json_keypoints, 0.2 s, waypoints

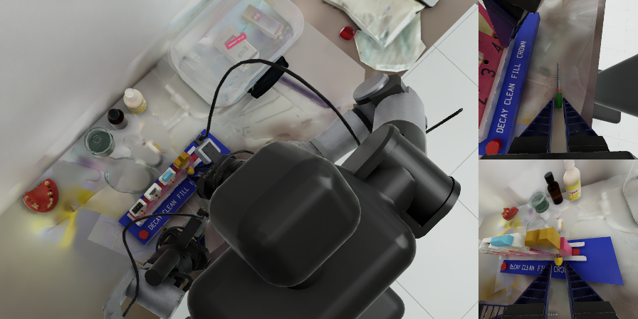R 301 -19 47, 66 34 -67, 13 -93 -34, 27. L 190 71 16, 14 -55 -83, -97 -24 0, 20. Camera 55 67 1439, 14 -13 -98, -69 -72 0
{"right": {"points": [221.4, -59.5, 127.4, 297.6, 3.1, 55.1, 303.9, -40.8, 39.1]}, "left": {"points": [173.5, 136.9, 115.3, 170.3, 66.4, 16.2, 209.3, 76.1, 16.2]}}

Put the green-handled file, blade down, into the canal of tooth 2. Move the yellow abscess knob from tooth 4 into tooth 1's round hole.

{"right": {"points": [223.3, -58.5, 128.0, 301.5, -5.6, 52.6, 305.2, -31.7, 43.3]}, "left": {"points": [171.7, 137.3, 114.2, 179.1, 69.2, 15.2, 198.5, 74.1, 15.3]}}
